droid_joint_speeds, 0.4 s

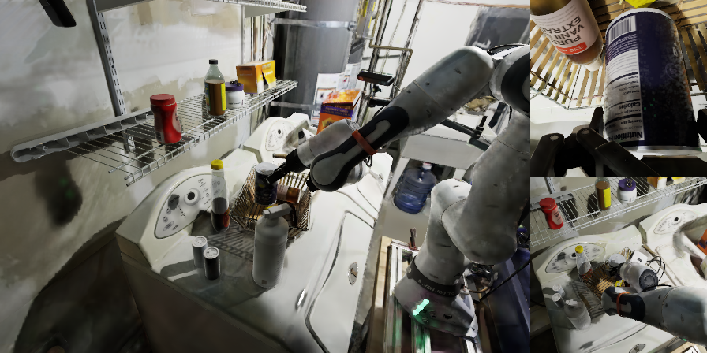R joints 13 -10 -13 -157 24 194 -20, 552 -50 151, 70 -6 -71, 9 100 0, 82. Camera 261 662 628, 34 -78 -53, -90 -43 5

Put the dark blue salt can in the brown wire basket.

[0.32, 0.12, -0.41, -0.04, -0.39, 0.15, 0.31, 0.50]
